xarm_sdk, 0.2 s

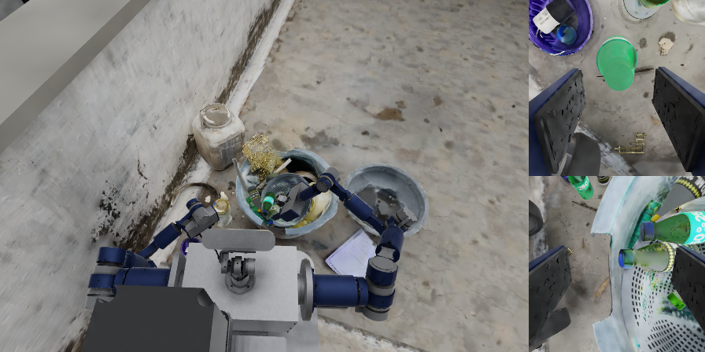R 398 -112 352, 7 49 -87, 94 -33 -11, 67. L 347 216 183, -1 -3 -100, 64 -77 2, 45. Camera -182 -49 1554, 53 0 -85, 3 -100 2
right.set_servo_cartesian([397.6, -112.5, 351.6, -172.5, -28.6, 66.9])
right.set_gripper_position(662)
left.set_servo_cartesian([346.7, 216.4, 182.5, 179.0, 1.2, 40.0])
left.set_gripper_position(441)

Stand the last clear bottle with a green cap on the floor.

right.set_servo_cartesian([417.2, -113.6, 333.0, -173.3, -25.0, 60.7])
right.set_gripper_position(664)
left.set_servo_cartesian([344.2, 217.7, 180.5, 179.2, 1.3, 40.2])
left.set_gripper_position(448)
